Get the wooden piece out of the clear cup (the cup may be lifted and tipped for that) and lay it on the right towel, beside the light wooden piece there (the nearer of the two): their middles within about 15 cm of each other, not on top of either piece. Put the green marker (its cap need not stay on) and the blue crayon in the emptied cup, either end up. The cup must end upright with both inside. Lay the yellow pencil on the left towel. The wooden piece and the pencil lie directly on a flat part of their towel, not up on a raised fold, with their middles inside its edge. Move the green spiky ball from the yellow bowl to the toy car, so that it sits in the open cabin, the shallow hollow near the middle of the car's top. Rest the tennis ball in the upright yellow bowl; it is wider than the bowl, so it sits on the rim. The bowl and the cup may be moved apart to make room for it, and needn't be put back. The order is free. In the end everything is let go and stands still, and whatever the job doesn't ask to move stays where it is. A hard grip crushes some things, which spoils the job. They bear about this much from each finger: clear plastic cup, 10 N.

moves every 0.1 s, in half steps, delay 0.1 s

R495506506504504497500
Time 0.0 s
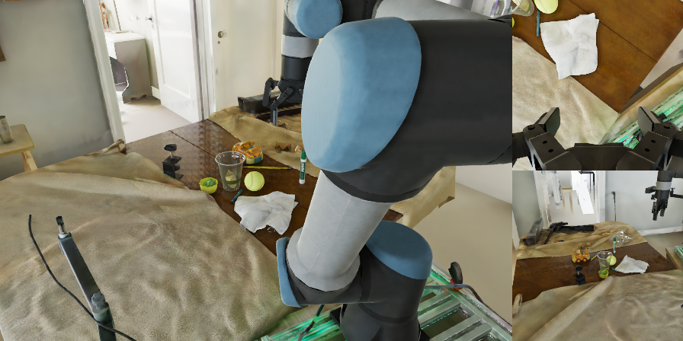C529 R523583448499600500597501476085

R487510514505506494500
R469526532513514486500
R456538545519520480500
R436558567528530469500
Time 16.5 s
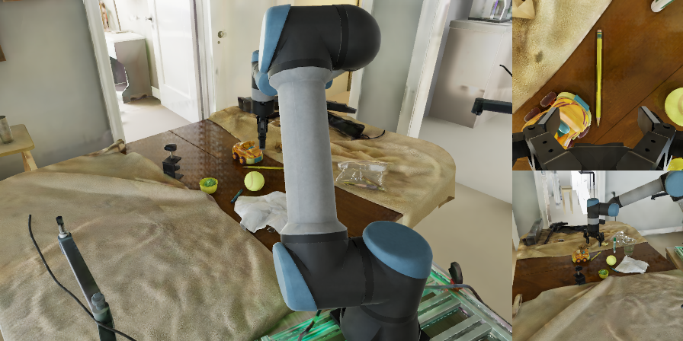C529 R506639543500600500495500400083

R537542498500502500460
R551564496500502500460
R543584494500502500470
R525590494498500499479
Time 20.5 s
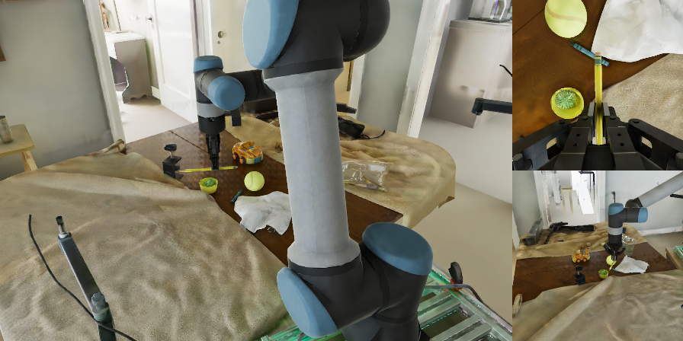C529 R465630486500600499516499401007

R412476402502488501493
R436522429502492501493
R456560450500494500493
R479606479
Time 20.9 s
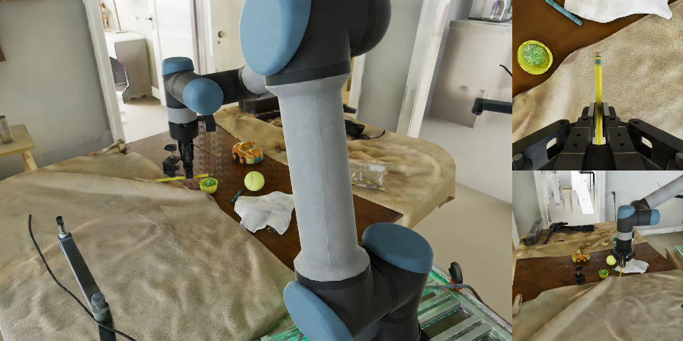C529 R453633472500600500522500402007

R489626490
R498620499
R501596498
R500560500
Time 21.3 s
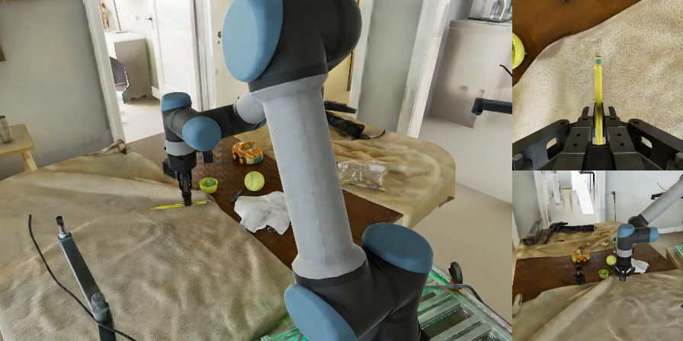C529 R451654471501600500522499402007

R500542500
R500518500
R501508498
hold
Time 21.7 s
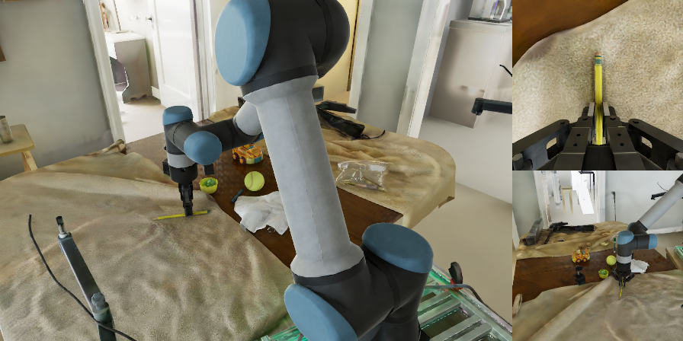C529 R452659471501600500522499402007

hold
hold
R500486500502500501540
R500470500502500501540
R503456508506490496540
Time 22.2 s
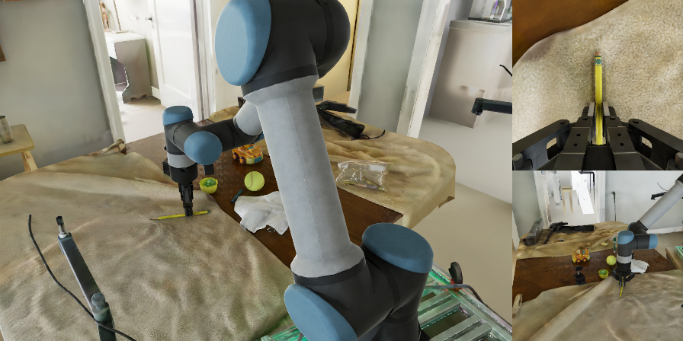C529 R452657471500600500522500402019

R505452513511482492540
R509462531522462482540
R514474540533448474532
R519482553541432466519
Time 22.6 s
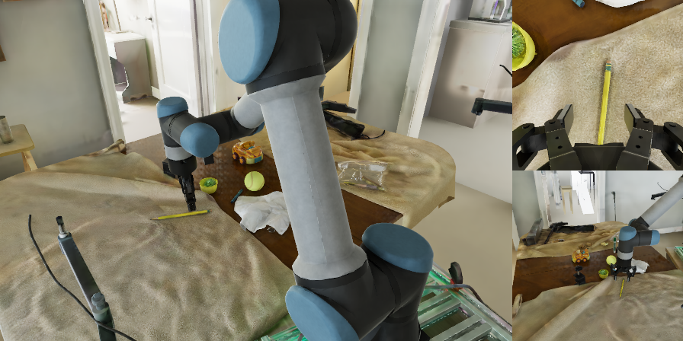C529 R453652474507599509537506407063

R520482554543428465507
R520484556542426463500
R520486554542428463500
R520488554543428461500
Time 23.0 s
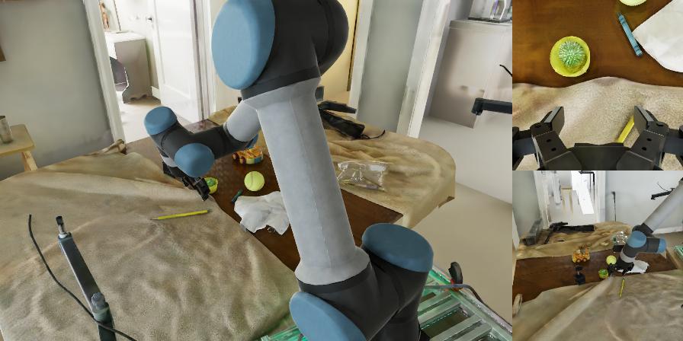C529 R457648484517589541576515436076

R520488554542428463500
R518490546538434467500
R514490540532444471500
R511494528523462480500
